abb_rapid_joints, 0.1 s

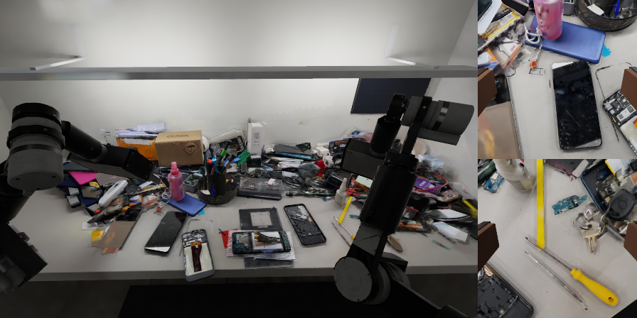R joints 163 -116 -66 -89 -59 122 0, 651 -366 151, 33 -21 -92, -60 -80 -3, 74. L joints -151 -82 141 -122 -34 119 -57, 629 251 206, 59 -17 -79, -28 -96 0, 74. Torso joints 474. Base. Camera 127 1 557, 86 -1 -50, -1 -100 0
T_ROB_R: MoveAbsJ [162.8,-116.0,-65.9,-89.3,-58.6,122.1,0.5], vmax, fine, tool0;
T_ROB_R: g_MoveTo 74.0;
T_ROB_L: MoveAbsJ [-150.7,-82.1,141.3,-122.2,-34.0,118.7,-56.5], vmax, fine, tool0;
T_ROB_L: g_MoveTo 74.0;
Set_torso [474.1];
Set_base [0.0,0.0,0.0];

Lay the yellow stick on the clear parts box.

Set_base [9.7,1.4,0.0];
